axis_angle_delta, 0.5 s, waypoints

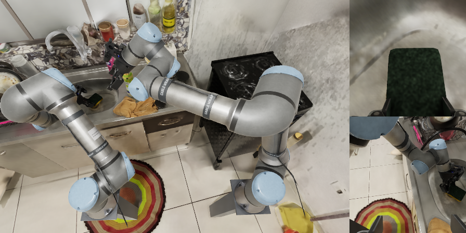R 441 288 412, -4 67 -75, 100 6 -1, 88. L 671 584 -59, 41 -31 -86, -60 -80 0, 65. Camera -128 30 1039, 52 -3 -85, -3 -100 2

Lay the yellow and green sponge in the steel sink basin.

right position: 0.1 0.1 0.1; rotation: -0.51 -0.20 -0.83 0.6
left position: -0.2 0.2 -4.0; rotation: -0.21 -0.13 0.97 3.4; gripper: 2.6
